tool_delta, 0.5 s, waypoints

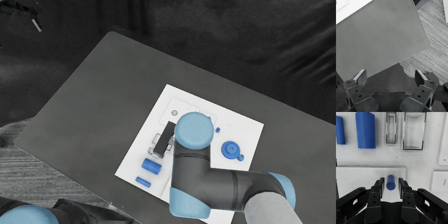R 52 708 167, 0 100 1, 44 -1 90, 27. L -344 403 388, 0 100 -1, -83 -1 -56, 85. Camera 766, 0 90 43, 100 0 0

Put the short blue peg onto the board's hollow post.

R500499509501500500501 L500500500500500501499
